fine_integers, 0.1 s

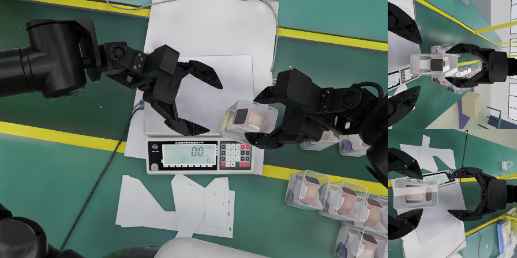R 389 51 290, -13 57 -81, 97 23 0, 67. L 373 120 276, 18 -84 -51, -98 -22 1, 92. Camera 177 69 1008, 18 10 -98, 49 -87 0
38867,5078,29047,-16227,-20443,-5231,6658,37251,11969,27621,17910,-14284,10135,9240

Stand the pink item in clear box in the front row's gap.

38867,5078,29047,-16212,-20437,-5246,2560,36899,14437,29085,18001,-14293,10180,9232
